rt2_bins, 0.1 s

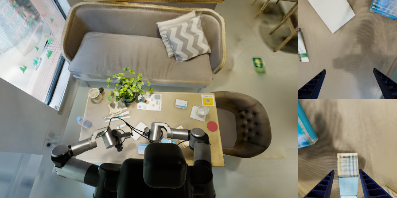R 256 -53 42, -3 -9 -100, 97 -26 -1, 50. L 230 250 92, 5 -16 -99, -95 -33 0, 95. Camera 69 32 1355, 38 1 -92, 3 -100 0

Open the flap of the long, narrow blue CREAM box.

0 128 129 128 120 130 128 131 128 128 128 128 128 128 22
